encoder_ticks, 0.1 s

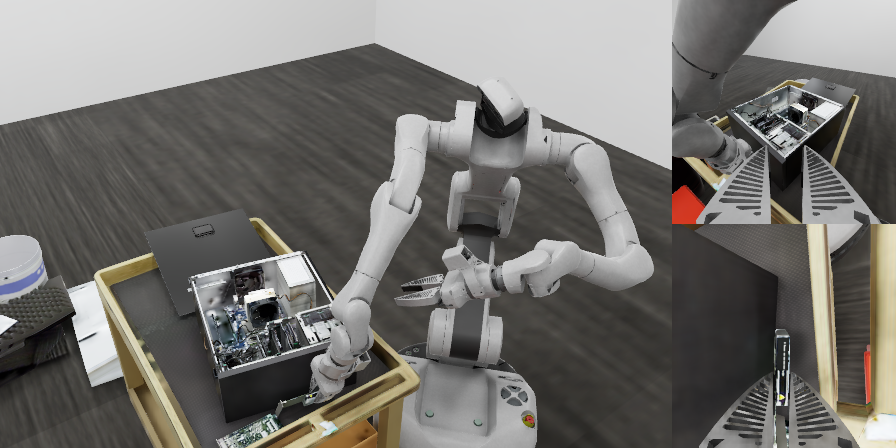R joints 43 5 155 -54 67 33 44, 487 -397 54, -21 -33 -92, 74 57 -37, 19. L joints 5 30 44 -115 -30 49 -59, 394 -188 374, -16 -85 -49, -98 19 0, 43. Base. Head -53 44. Camera 1517 -111 1347, -81 -18 -56, -22 98 0
2541,2104,3813,1434,2815,2429,2546,19,2108,2394,2549,739,1707,2606,1372,43,0,0,2048,1448,2553

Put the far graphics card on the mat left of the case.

2542,2104,3813,1433,2815,2428,2546,34,2108,2394,2549,739,1707,2606,1372,45,0,0,2048,1448,2553
